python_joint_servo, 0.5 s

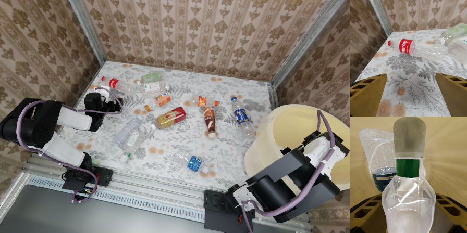R joints -51 82 57 -62 0 -4, 157 -491 93, 1 -5 -100, -71 -70 2, 57. L joints -1 90 21 45 -8 3, 377 348 73, 88 19 -43, 17 -98 -10, 94. Camera -92 -100 751, 53 10 -84, 19 -98 0
right.servo_j([-0.896, 1.437, 1.002, -1.083, 0.006, -0.073])
right.gripper.move(0.057)
left.servo_j([-0.009, 1.569, 0.360, 0.777, -0.147, 0.046])
left.gripper.move(0.094)

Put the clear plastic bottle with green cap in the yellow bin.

right.servo_j([-0.910, 1.534, 0.877, -0.876, 0.020, -0.093])
right.gripper.move(0.071)
